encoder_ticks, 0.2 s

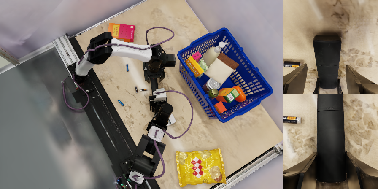R joints 35 106 38 36 -27 -17, 305 -11 19, 36 80 -48, 92 -40 1, 38. L joints -29 121 95 -64 0 -95, 342 80 44, -1 0 -100, 92 -39 -1, 52. Camera 104 -206 1184, 12 21 -97, 86 -51 -1
2442,3255,2483,2457,1737,1857,38,1723,3428,3129,1325,2043,965,52

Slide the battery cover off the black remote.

2442,3255,2483,2457,1737,1857,0,1720,3450,3123,1349,2043,968,52
